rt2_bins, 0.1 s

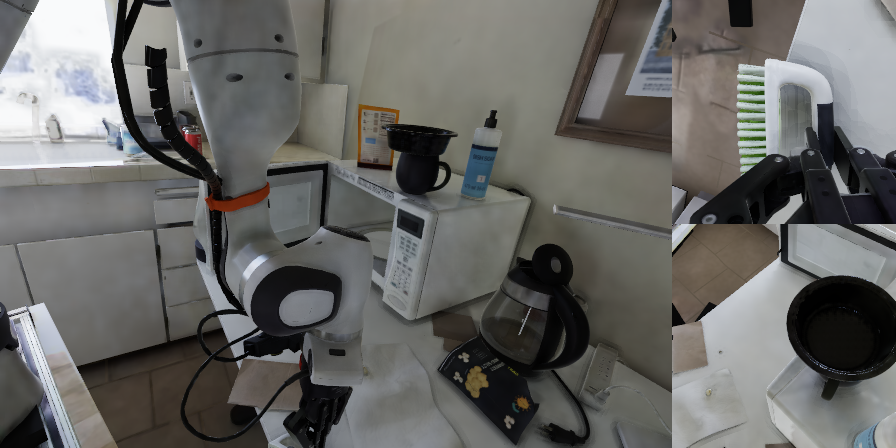R 324 -299 27, -19 -10 -98, 98 4 -20, 15. Camera 66 -518 540, 71 60 -38, 67 -74 9

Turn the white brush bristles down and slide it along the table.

0 137 135 134 142 127 142 255
